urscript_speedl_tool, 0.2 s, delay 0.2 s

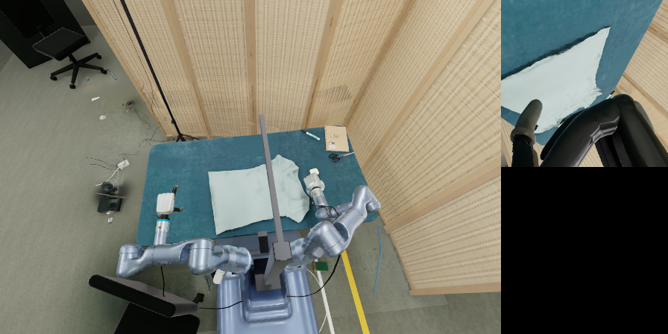R 334 1234 576, -1 100 -1, -31 0 95, 91, tips -42 79 130, -47 158 133, -52 85 92, -53 85 63, -65 89 49. L -393 1099 459, 51 65 56, -16 -57 81, 98, tips 13 66 142, 22 150 146, 33 71 96, 41 79 75, 56 80 64. Camera 1321, -2 86 50, 100 3 0

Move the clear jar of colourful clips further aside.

speedl(in_tool([-0.044, -0.013, 0.021, 0.00, 0.00, 0.00]), a=5) # right
rq_move(102) # right
set_thumb([0.000, 0.000, 0.000]) # right
set_index([0.000, 0.000, 0.000]) # right
set_middle([0.000, 0.000, 0.000]) # right
set_ring([0.000, 0.000, 0.000]) # right
set_little([0.000, 0.000, 0.000]) # right
speedl(in_tool([0.000, 0.000, 0.000, 0.00, 0.00, 0.00]), a=5) # left
rq_move(0) # left
set_thumb([0.000, 0.000, 0.000]) # left
set_index([0.000, 0.000, 0.000]) # left
set_middle([0.000, 0.000, 0.000]) # left
set_ring([0.000, 0.000, 0.000]) # left
set_little([0.000, 0.000, 0.000]) # left
